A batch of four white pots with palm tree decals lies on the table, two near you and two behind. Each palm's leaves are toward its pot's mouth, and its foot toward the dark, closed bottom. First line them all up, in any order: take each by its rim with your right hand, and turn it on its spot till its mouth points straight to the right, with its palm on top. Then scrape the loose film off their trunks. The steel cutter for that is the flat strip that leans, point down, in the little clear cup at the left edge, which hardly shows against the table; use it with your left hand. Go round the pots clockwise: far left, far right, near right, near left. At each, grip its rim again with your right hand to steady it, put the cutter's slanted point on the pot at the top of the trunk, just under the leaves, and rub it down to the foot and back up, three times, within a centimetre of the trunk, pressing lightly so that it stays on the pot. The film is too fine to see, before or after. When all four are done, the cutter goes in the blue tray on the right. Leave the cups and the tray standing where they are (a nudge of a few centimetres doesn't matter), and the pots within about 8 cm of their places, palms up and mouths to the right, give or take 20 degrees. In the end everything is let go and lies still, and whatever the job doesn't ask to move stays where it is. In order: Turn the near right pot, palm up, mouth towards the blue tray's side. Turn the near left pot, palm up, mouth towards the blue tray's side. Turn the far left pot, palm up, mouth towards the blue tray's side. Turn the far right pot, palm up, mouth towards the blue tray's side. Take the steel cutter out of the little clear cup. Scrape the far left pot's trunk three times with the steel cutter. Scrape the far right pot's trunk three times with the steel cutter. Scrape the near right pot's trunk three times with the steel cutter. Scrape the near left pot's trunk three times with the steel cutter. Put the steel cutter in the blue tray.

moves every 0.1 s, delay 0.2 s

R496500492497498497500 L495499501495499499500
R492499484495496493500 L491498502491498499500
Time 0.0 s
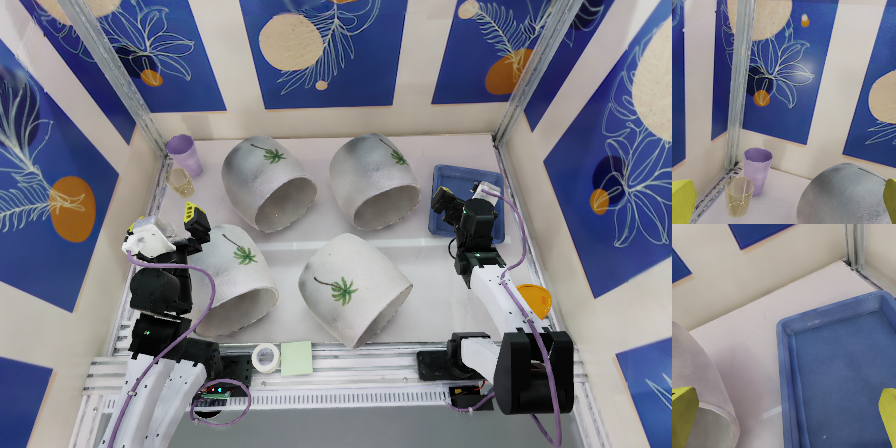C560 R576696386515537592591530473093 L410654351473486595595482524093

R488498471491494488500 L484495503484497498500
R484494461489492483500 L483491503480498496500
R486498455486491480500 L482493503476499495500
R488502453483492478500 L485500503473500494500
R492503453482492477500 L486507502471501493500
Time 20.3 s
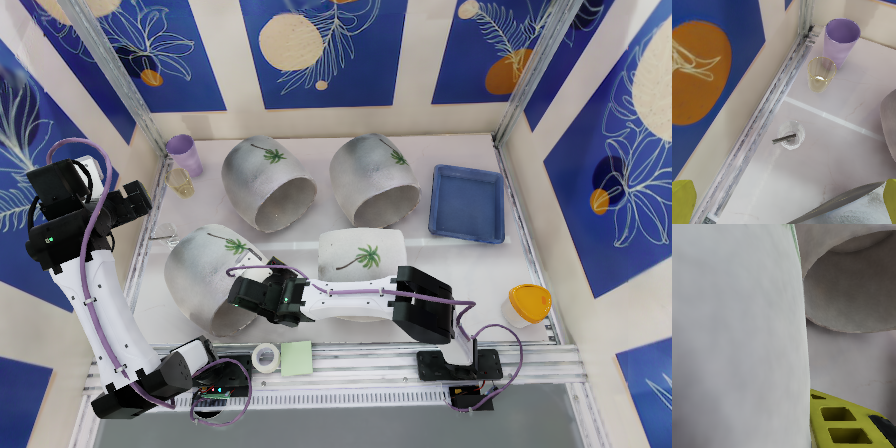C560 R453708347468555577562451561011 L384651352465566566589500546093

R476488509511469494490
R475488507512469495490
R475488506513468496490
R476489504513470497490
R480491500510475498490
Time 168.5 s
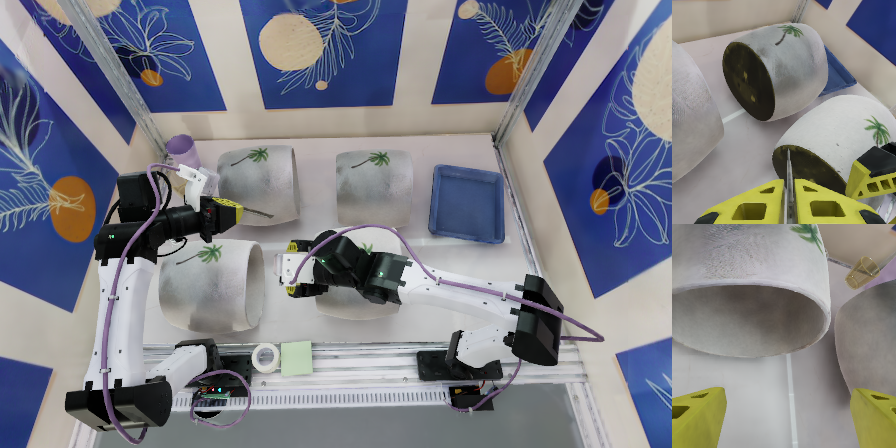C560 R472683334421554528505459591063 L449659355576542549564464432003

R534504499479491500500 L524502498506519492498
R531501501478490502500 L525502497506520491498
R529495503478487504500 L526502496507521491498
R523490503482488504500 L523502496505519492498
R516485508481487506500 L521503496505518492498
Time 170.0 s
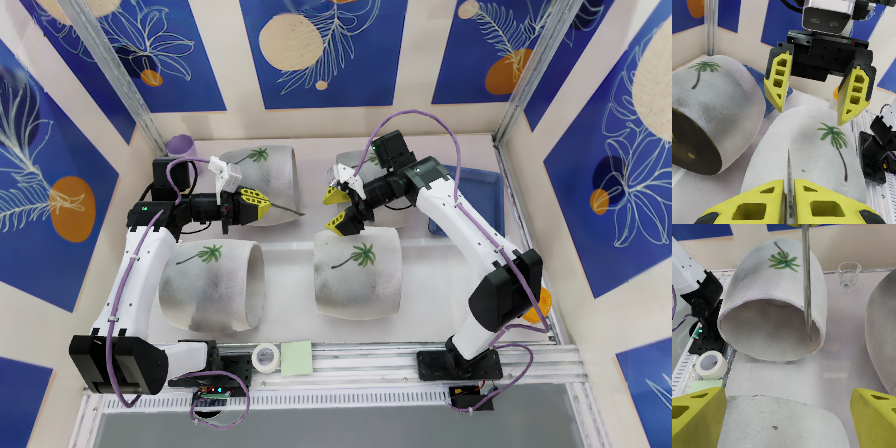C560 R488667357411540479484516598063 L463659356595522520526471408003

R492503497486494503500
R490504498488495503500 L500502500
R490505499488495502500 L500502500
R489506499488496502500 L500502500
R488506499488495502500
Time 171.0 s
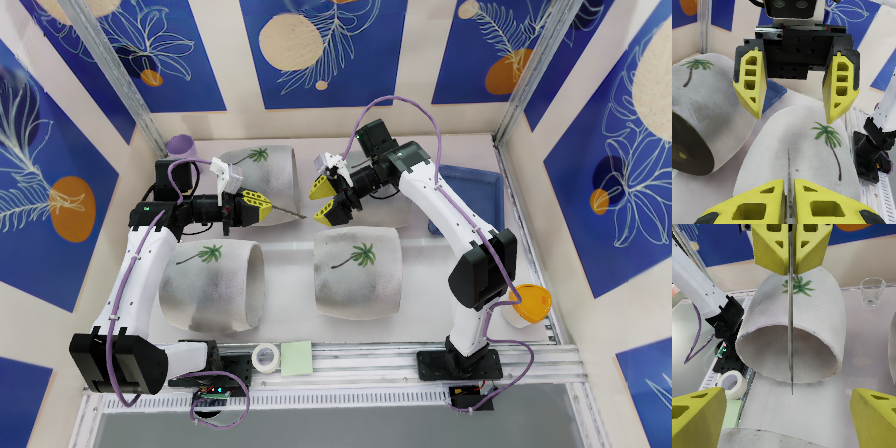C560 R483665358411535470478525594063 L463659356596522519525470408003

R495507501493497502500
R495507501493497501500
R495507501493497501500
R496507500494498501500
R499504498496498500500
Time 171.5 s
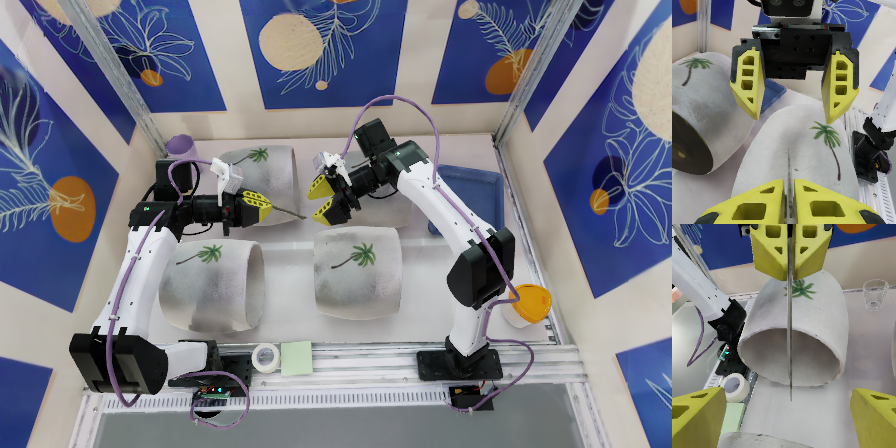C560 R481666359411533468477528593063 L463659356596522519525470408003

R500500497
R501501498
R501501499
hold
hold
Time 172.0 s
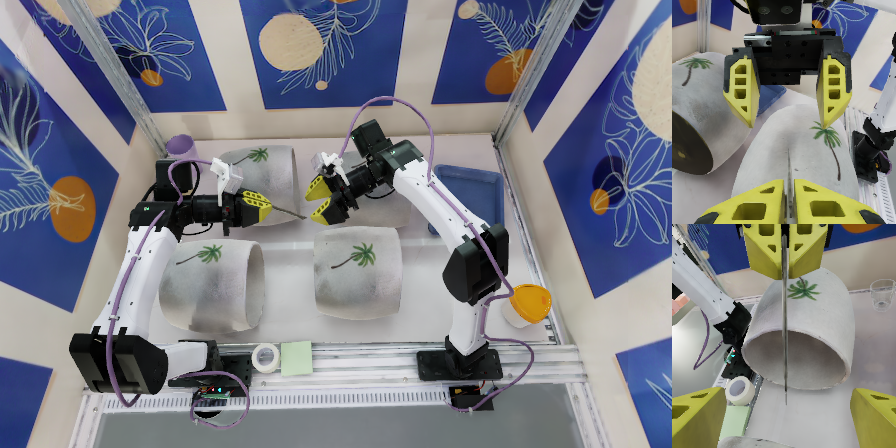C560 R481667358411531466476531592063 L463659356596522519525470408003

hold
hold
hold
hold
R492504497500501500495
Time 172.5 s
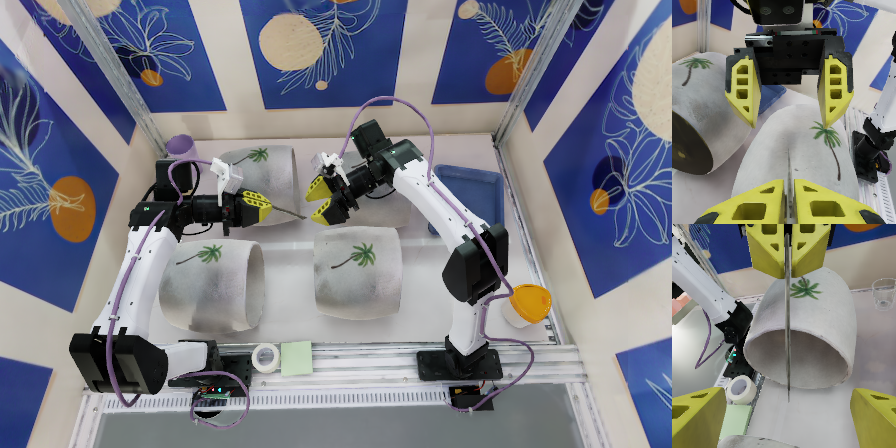C560 R481667358411531466475530592063 L463659356596522519525470408003

R486506495500501500495
R482508493500501500494
R484504494501502500494
R488500498503503501494
R491498500503504501494
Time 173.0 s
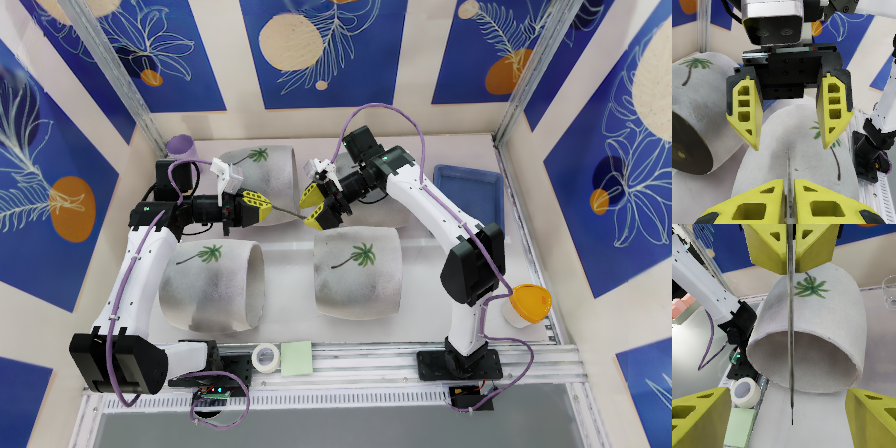C560 R476670355412531463473533590055 L463659356596522519525470408003

R493497500504504501494
R494495499504504500494
R494494498504504501494
R495494498504504501494
R497494499504504501494
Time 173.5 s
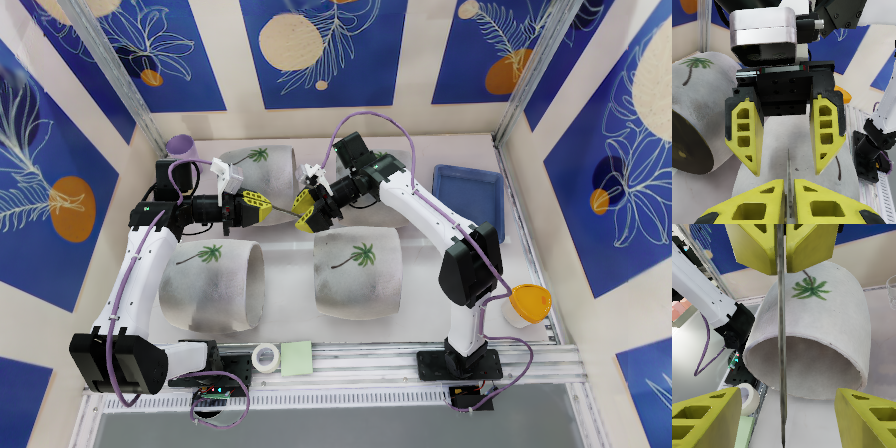C560 R472672354412530463474534590045 L463660356596523519526470408003

R499492500505503501494
R501491500505503501494
R502491500505503501494
R502491500505503501494
R502491500505503501494
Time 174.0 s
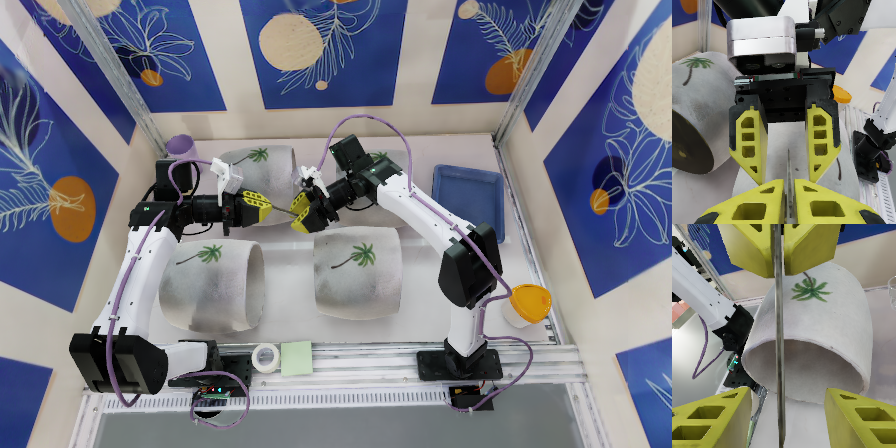C560 R471673354412530463474534590034 L463660356596523519526470408003

R502492500504503501494
R501494500502502500494
R500499501501501500494
R500502501500501499494
R500502501500500499494
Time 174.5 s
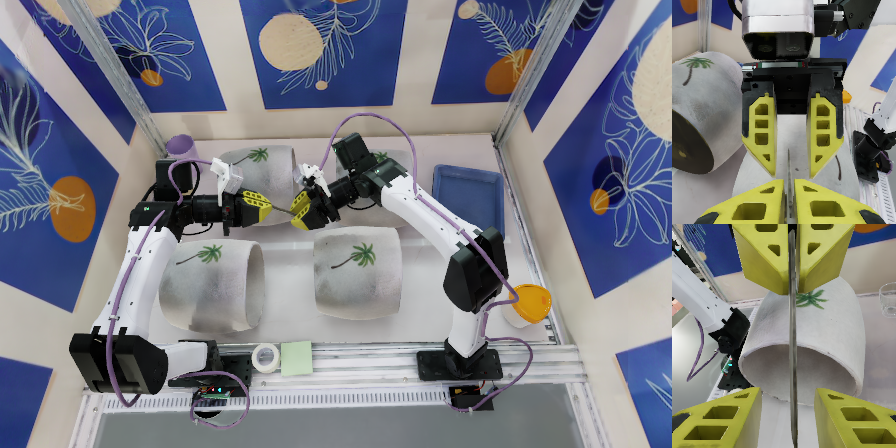C560 R471670354411531467476530592024 L463660356596523519526470408003

R500502500499500500494
R500502500499500500494
R500502500499500500494
R500500499500500500494
R500500499500499500495
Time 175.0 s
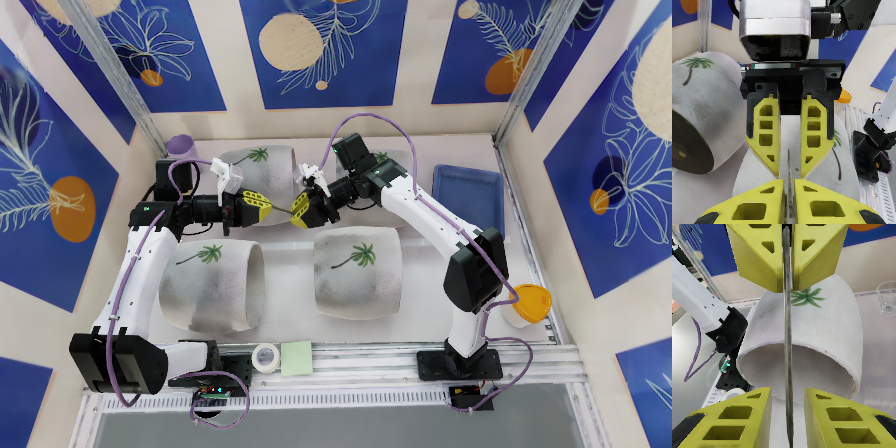C560 R471671354411531467477530592013 L463660356596523519526470408003

R500500500500499500495
R500500500500500500495
R500499499500499500495
hold
hold
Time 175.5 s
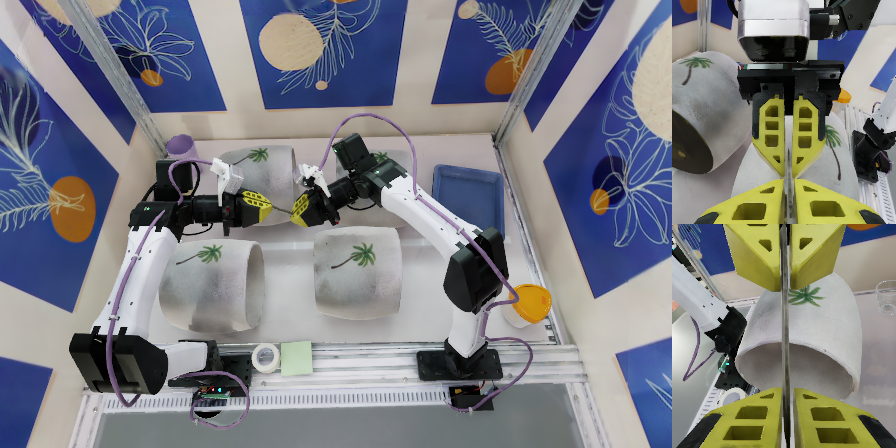C560 R471671354411532467477529593003 L463660356596523519526469408003

hold
R500499499499500500507 L499500500500500500540
L499500500500500500540
L500500500500500499530
L500499500500500499506
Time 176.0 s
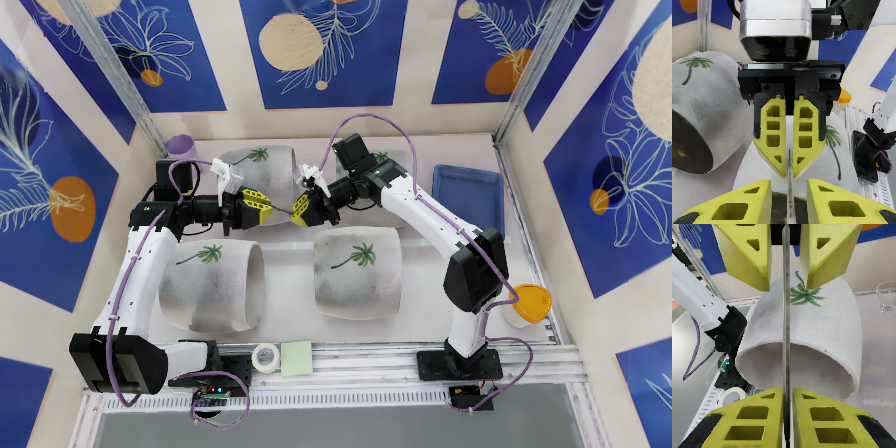C560 R471671354411532467476529593003 L463660356596523519526469408041

hold
hold
hold
hold
L492494499
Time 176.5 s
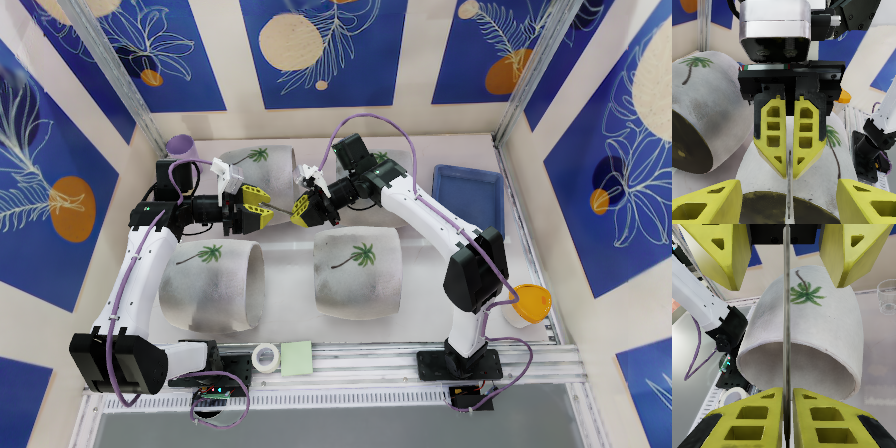C560 R471671354411532467477530592003 L463660356596523519526469408046

L484488499
L474478498
L468470495
L475476488498503498500
R511500504500504499500 L482482482496504497500
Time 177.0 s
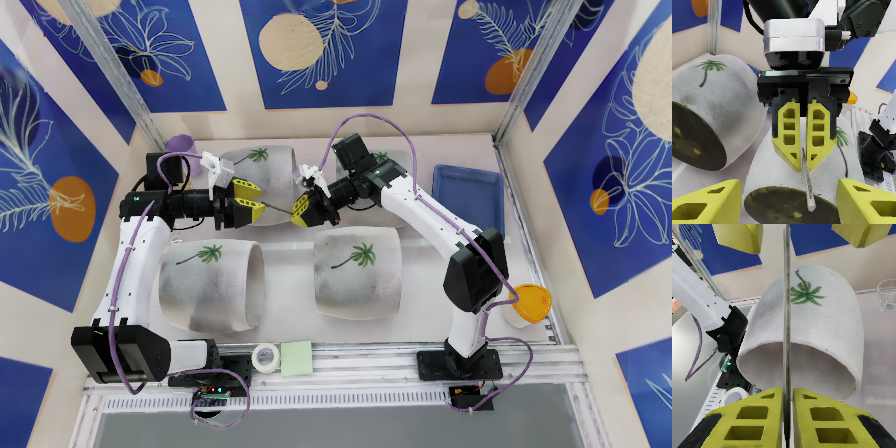C560 R471671354411532467477531592003 L456654360594524523529473408046

R523502509499508497500 L488485479494504497500
R536504513498513495500 L493485482496503496500
R546506517498517493500 L497487485497503496500
R545509518498518491500 L500490488496503496500
R545513517497519490500 L500490491497503496500
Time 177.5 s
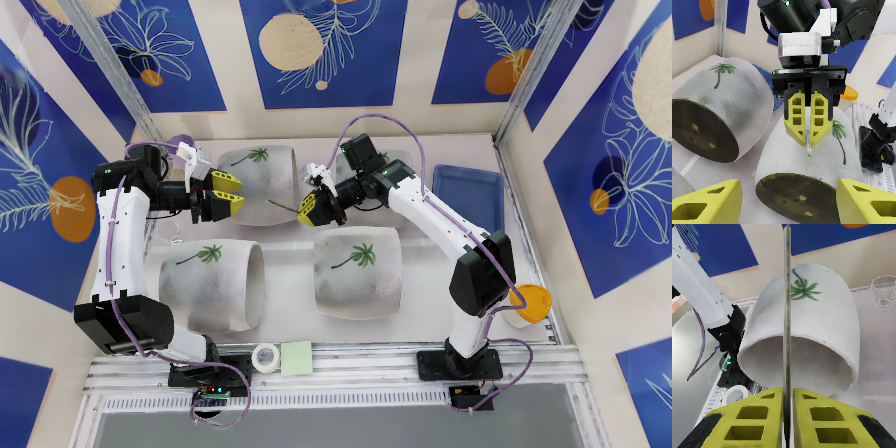C560 R479670356409533474484532593003 L450651358594525521528473408046

R545517516495520489500 L499490493497502496500
R544519515494519489500 L499492494497502497500
R545518516495520489500 L499495495496502497500
R546518515495520489500 L499498495494502498500
R544519513495519490500 L499500495493502499500
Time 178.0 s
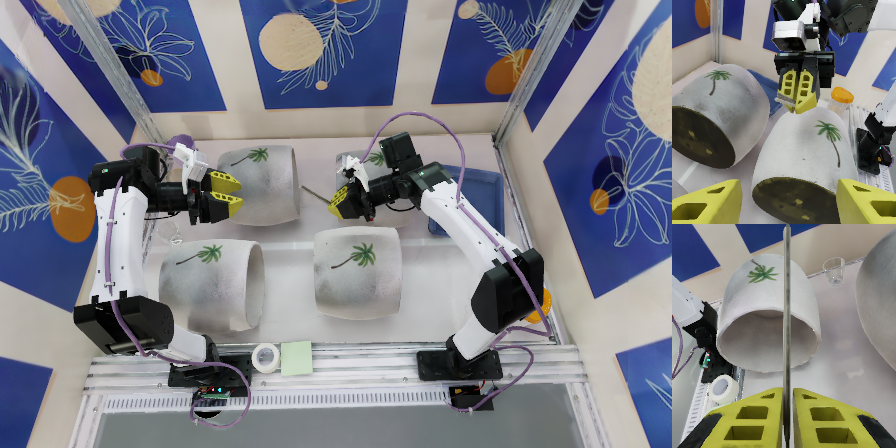C560 R496671363408540495509534594003 L450649357595522521527476407046

R546519513495519490500 L499501495493502499500
R547520513495520489500 L499501495493502500500
R544520512494519490500 L499501494493502500500
R545521512494519490500 L500501494493502500500
R547521511494520490500 L500501494493502500500
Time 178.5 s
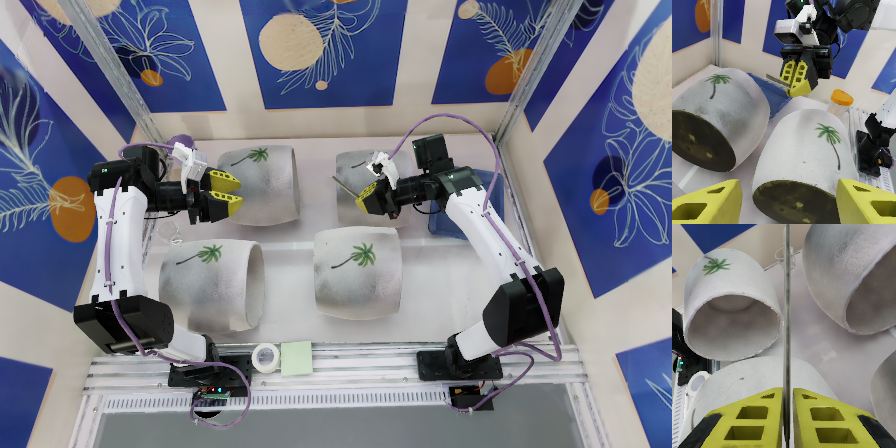C560 R511673368412546512530535589003 L450648357595521521526475407046

R545521510494519490500 L500501494493502500500
R546521509494519490500 L500501494493502500500
R547521509494519490500 L500501494493502500500
R545522508494519490500 L500501494493502500500
R547523509494519490500 L500501494493502500500
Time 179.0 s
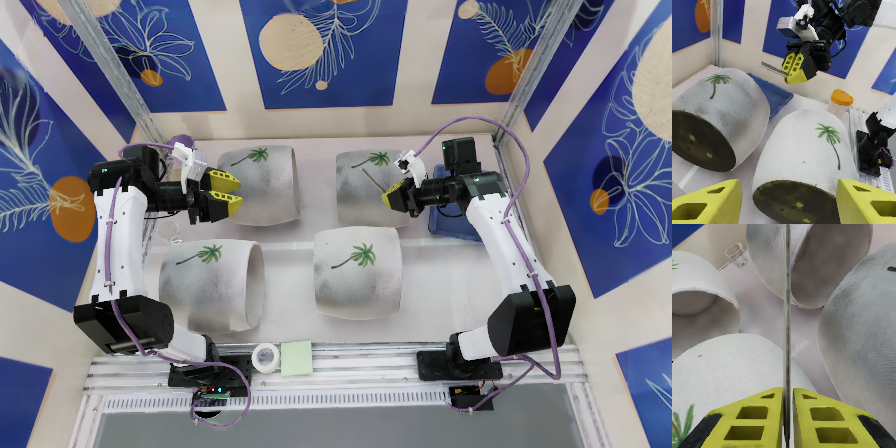C560 R526675372420553528551535579003 L450648357595521521526475407046

R548523508494520490500 L500501494493502500500
R546522508494519491500 L500501494493502500500
R547524508494519490500 L500501494493502500500
R547525509494519490500 L500501494493502500500
R545525508494519491500 L500501494493502500500
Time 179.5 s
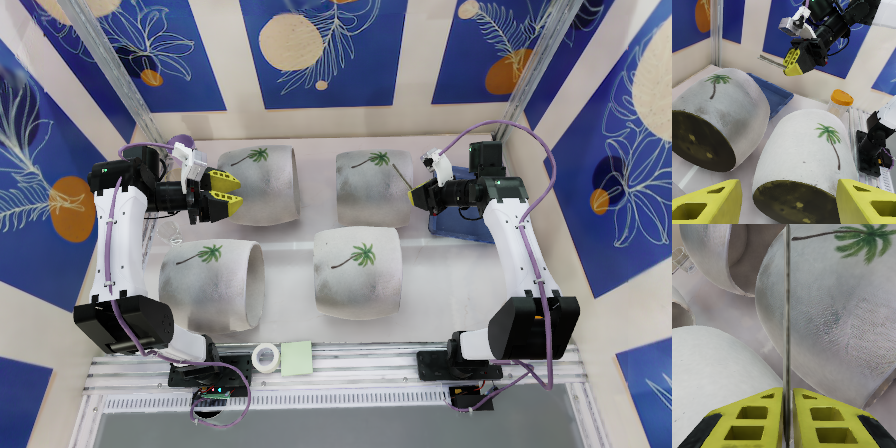C560 R541679377432560543569532565003 L450648357595521521526475407046

R545528510493519490500 L500501494493502500500
R545530512494520490500 L500501494493502500500
R544530514495519490500 L500501494493502500500
R544536517494519490500 L500501494493502500500
R544538521494519490500 L500501494493502500500
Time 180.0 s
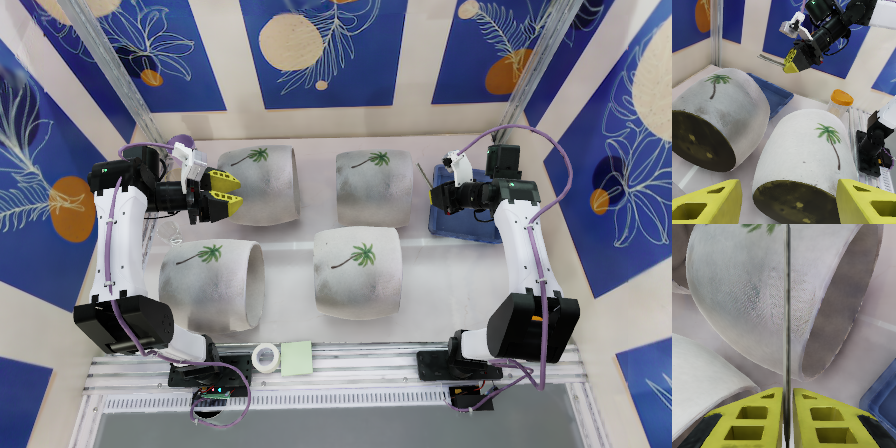C560 R555686380447567551583529547003 L450648357595521521526475407046

R544542523494520489500 L500501494493502500500
R544547524493520489500 L500501494493502500500
R543548524494520489500 L500501494493502500500
R544547525494520489500 L500501494493502500500
R536537519496516491500 L500501494493502500500
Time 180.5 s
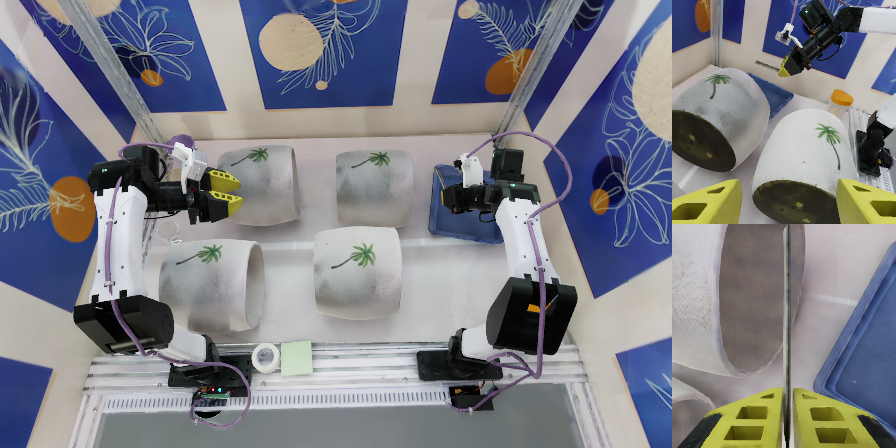C560 R567697387463575555593524529003 L450648357595521521526475407046

R536536519496516490500 L500501494493502500500
R537538519496516490500 L500501494493502500500
R540545521495518489500 L500501494493502500500
R534540515495515491500 L500501494493502500500
R535540514495516490500 L500501494493502500500
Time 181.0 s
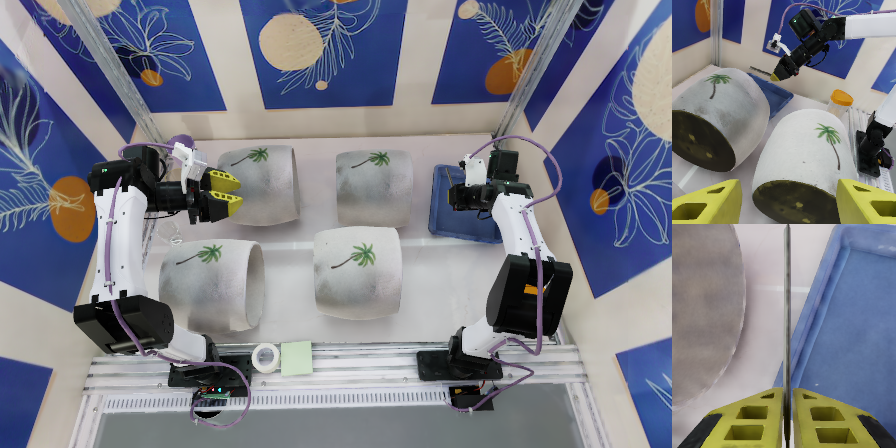C560 R575708394477580556597518514003 L450648357595521521526475407046

R537539516496517490500 L500501494493502500500
R541545518495519489500 L500501494493502500500
R536538513495516491500 L500501494493502500500
R536537512496516490500 L500501494493502500500
R535535513498515490500 L500501494493502500500
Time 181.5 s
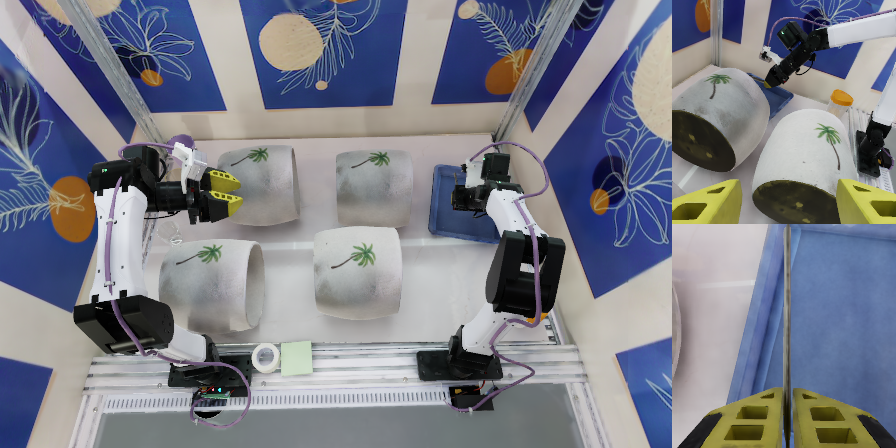C560 R582721400490585552599512499003 L450648357595521521526475407046

R535537514498515490500 L500501494493502500500
R533536512498514491500 L500501494493502500500
R528525508499511492500 L500501494493502500500
R525520506500509492500 L500501494493502500500
R522519505500508493500 L500501494493502500500
